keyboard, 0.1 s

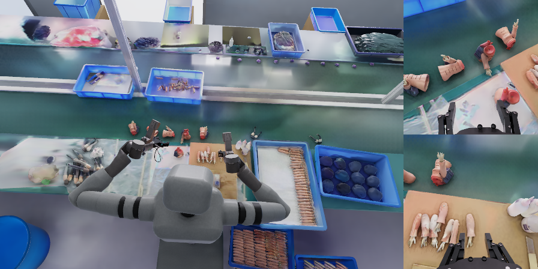R 166 1221 570, -6 79 62, 100 0 9, 32. L -209 1197 625, 39 73 56, 87 -9 -48, 69. Camera 1328, 2 87 49, 100 -2 0

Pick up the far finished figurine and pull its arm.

L> a13 f4 w6 k1 q1
